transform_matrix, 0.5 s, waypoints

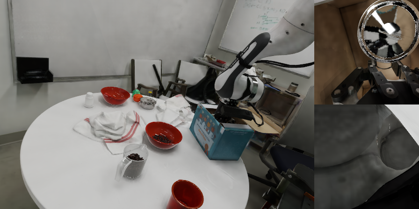R 508 -323 56, -1 0 -100, 69 73 -1, 35. Camera 247 497 485, 57 -71 -41, -69 -69 24
matrix: -0.727 0.687 -0.010 0.508 0.687 0.727 0.002 -0.323 0.008 -0.005 -1.000 0.056; gripper: 0.035

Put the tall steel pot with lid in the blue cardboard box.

matrix: -0.725 0.689 -0.008 0.508 0.689 0.725 0.003 -0.322 0.008 -0.003 -1.000 0.056; gripper: 0.047
